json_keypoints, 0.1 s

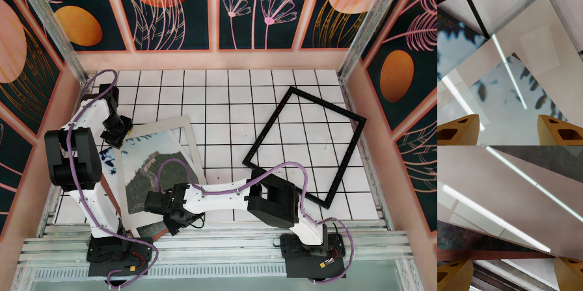R 87 106 13, 7 6 -100, 58 -82 -1, 62. L 378 336 64, 11 2 -99, 91 -40 9, 42. Camera -165 1 948, 50 -1 -87, -2 -100 0
{"right": {"points": [78.8, 98.4, 132.8, 63.5, 139.2, 13.7, 111.0, 72.4, 12.9]}, "left": {"points": [365.4, 333.6, 183.2, 406.7, 323.6, 66.7, 350.1, 348.4, 61.1]}}

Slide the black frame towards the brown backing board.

{"right": {"points": [91.6, 108.3, 131.5, 78.6, 149.6, 12.4, 125.7, 83.1, 12.1]}, "left": {"points": [402.0, 310.9, 191.0, 446.3, 300.7, 76.6, 403.2, 335.2, 70.3]}}
